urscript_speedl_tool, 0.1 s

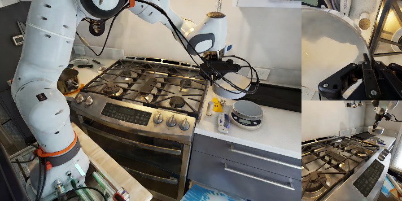R 301 456 768, 20 96 19, -96 15 24, 6. Camera 633, -2 59 81, 100 3 0

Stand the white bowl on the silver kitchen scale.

speedl(in_tool([0.046, -0.136, 0.029, -0.05, -0.02, -0.15]), a=5)
rq_move(255)
